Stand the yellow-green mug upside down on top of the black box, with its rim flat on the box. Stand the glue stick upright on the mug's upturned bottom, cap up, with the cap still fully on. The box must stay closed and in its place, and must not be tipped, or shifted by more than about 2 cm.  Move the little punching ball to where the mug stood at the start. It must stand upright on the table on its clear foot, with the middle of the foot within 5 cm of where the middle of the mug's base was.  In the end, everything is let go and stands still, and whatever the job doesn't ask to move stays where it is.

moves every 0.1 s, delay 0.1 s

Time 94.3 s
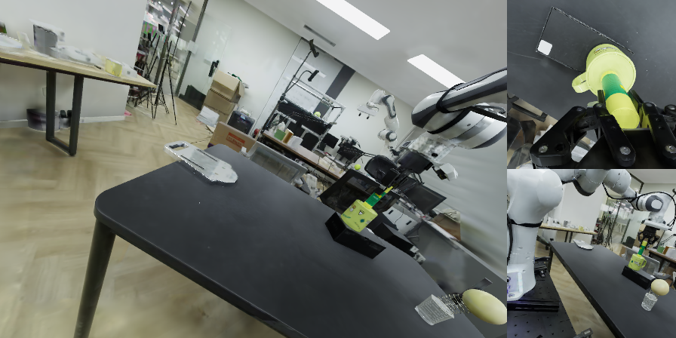C521 R644521380498600503410500456031e599445267

R500499496
R501499498
hold
R502499501
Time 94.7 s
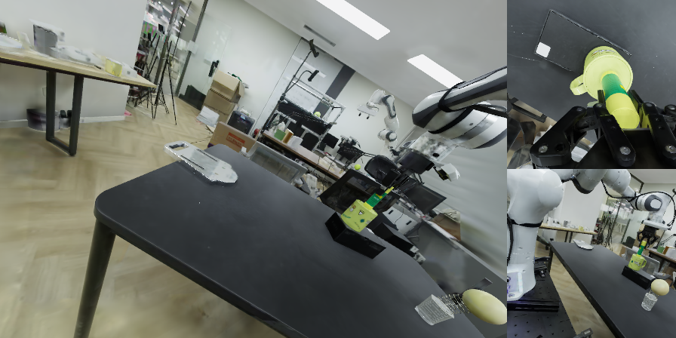C521 R643521378499600503410500457031e597443266

R501499502
R501500502
R501500502
R501500502
R501500502
R501500502
R501500502
R501499502500500500540
R501499502500500500540
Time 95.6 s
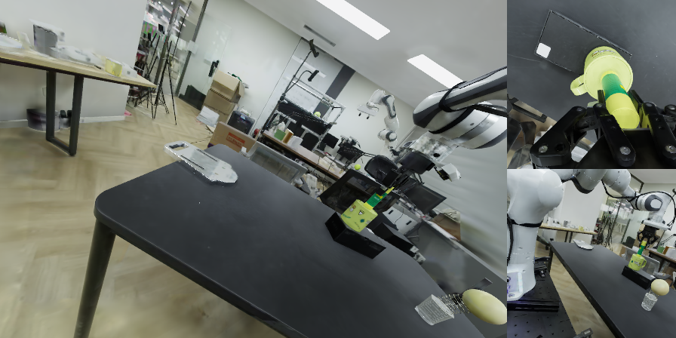C521 R644521378499600503410500457031e597443266

R501499502500500500540
R500499501500500500540
R504495491500500500536
R508490482499500500527
